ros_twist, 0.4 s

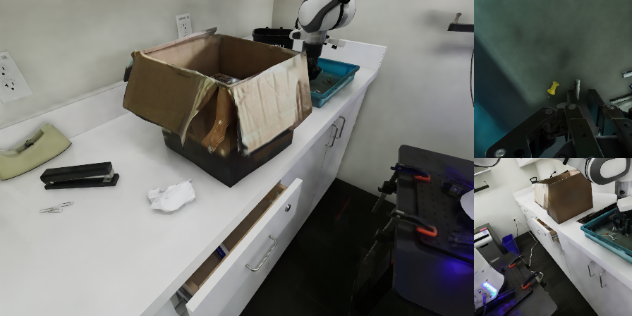R 584 -366 20, -2 1 -100, -71 71 2, 18. Camera 398 623 439, 35 -68 -64, -89 -45 -1

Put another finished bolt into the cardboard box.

twist: {linear: {x: 0.001, y: -0.001, z: -0.009}, angular: {x: 0.00, y: 0.00, z: 0.01}}
gripper: {position: 0.000}
